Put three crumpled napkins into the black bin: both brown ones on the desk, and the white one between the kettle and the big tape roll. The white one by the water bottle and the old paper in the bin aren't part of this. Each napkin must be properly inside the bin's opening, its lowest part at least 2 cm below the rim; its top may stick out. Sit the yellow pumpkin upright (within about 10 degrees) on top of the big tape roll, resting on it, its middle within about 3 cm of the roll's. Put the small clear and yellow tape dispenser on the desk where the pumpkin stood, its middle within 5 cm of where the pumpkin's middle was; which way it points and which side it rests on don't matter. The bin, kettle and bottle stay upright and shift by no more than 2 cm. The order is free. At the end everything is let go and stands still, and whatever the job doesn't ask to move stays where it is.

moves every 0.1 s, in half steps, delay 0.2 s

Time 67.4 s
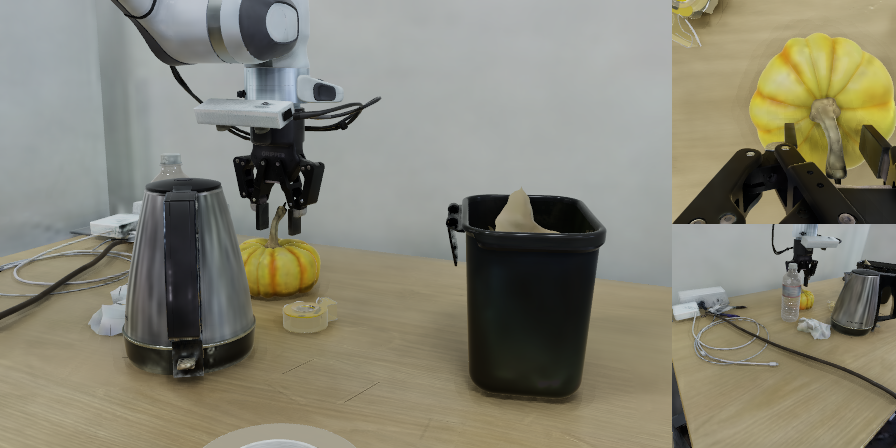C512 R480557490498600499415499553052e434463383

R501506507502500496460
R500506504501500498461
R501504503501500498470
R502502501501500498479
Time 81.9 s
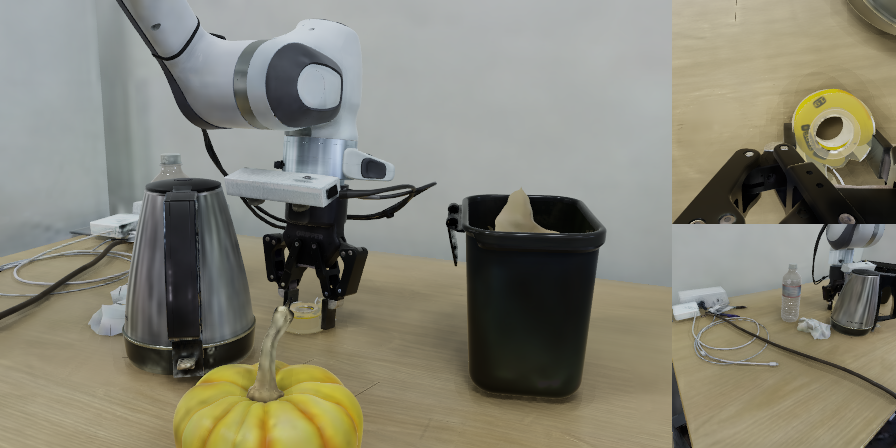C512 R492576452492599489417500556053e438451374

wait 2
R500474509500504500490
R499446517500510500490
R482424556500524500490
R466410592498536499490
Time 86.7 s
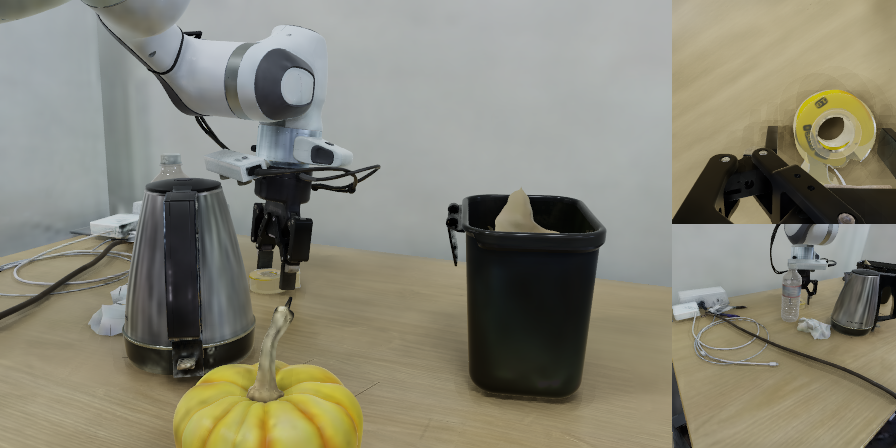C512 R478576488488599492451501587075e436476389

R516356509
R519332511
R516376509
R515432506
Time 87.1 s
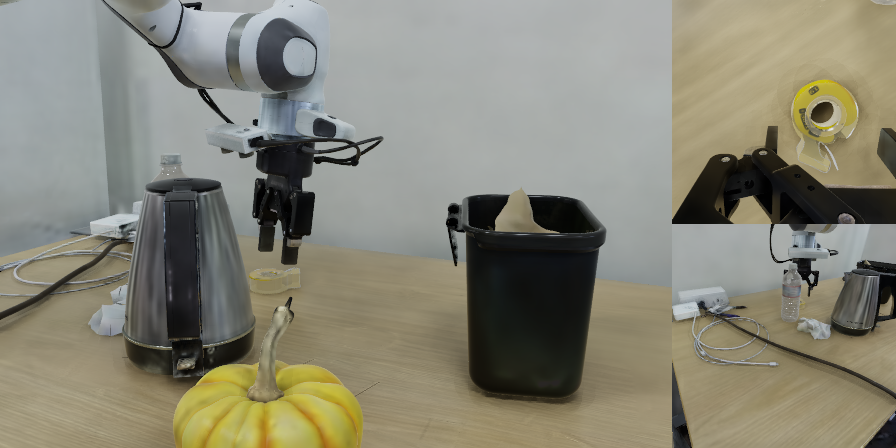C512 R479560489487599493451500587075e437473387

R509482504
R507508503
R507512505
R507510505
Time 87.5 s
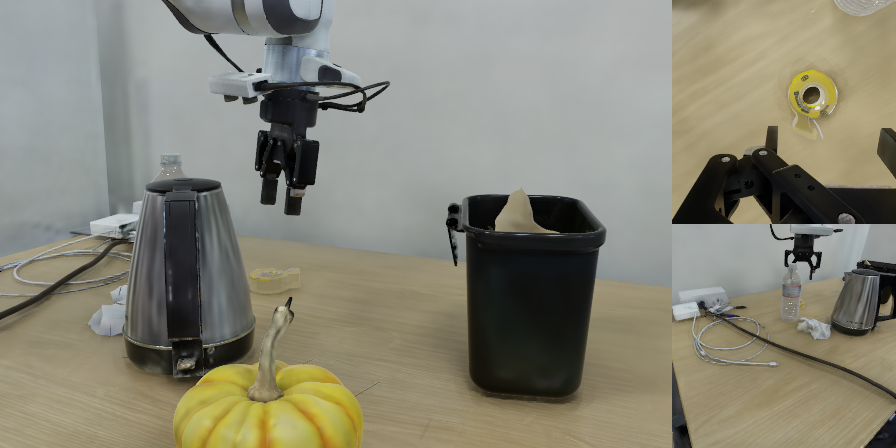C512 R480550489487599494450499587075e437471386

R508506508
R509500508
R508494508
R504492506
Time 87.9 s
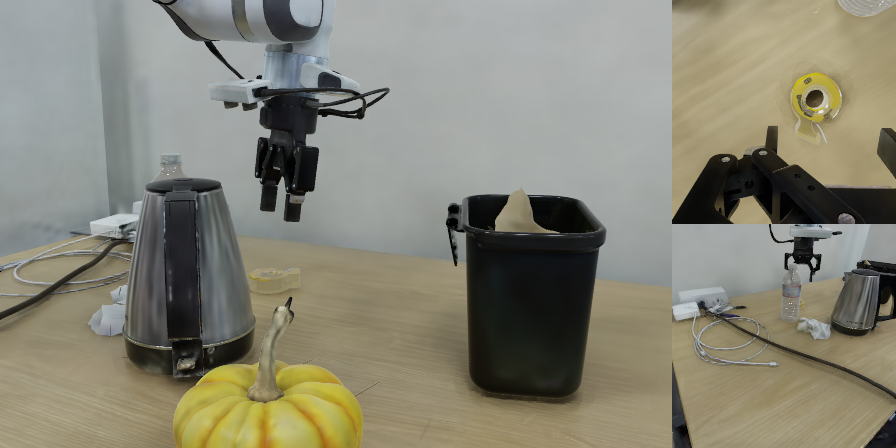C512 R480553489487599492451500587075e438473387

R501494503
hold
hold
hold
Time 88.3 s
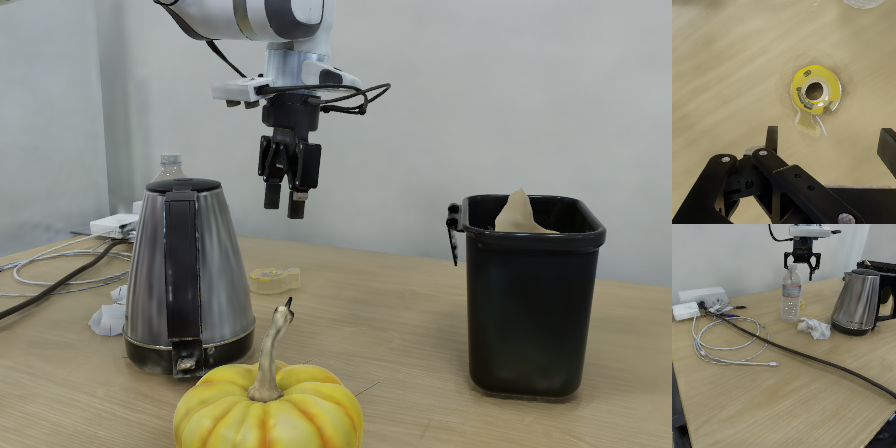C512 R481551490488599493451501587075e438474387

hold
hold
hold
hold
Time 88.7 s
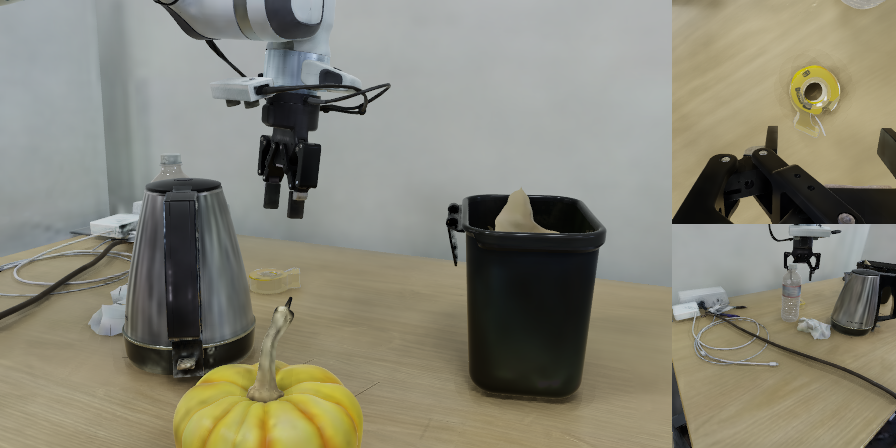C512 R481552490488599493451501587075e438474387

hold
hold
hold
hold
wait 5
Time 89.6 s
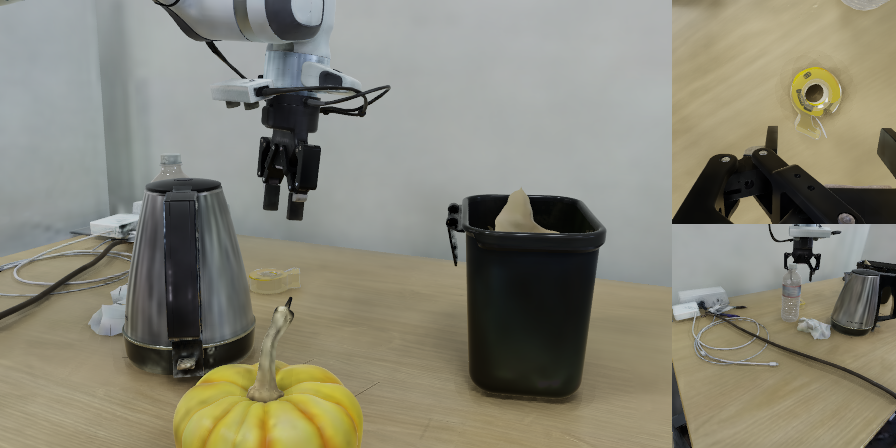C512 R481552490488599492451501587075e438474387

done
